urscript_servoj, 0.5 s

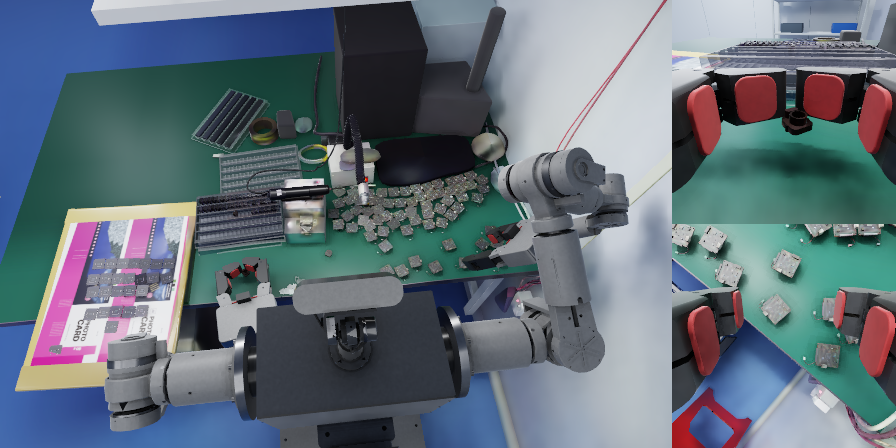R joints 30 97 22 108 -96 -83 45, 368 -462 110, 33 27 -90, 63 -78 -1, 106. L joints 66 72 24 -105 -120 -119 74, 447 314 63, 98 17 -14, 16 -99 -5, 0. Camera -160 24 1284, 50 -3 -87, -10 -99 -2
servoj([0.5267, 1.6843, 0.3901, 1.8919, -1.6758, -1.4420, 0.7813]) # right
rq_move(0) # right
servoj([1.1558, 1.2634, 0.4253, -1.8409, -2.0926, -2.0808, 1.2921]) # left
rq_move(255) # left

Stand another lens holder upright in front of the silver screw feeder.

rq_move(1) # right
servoj([1.4345, 0.7380, 0.0928, -2.1578, -1.8476, -1.4100, 1.3639]) # left
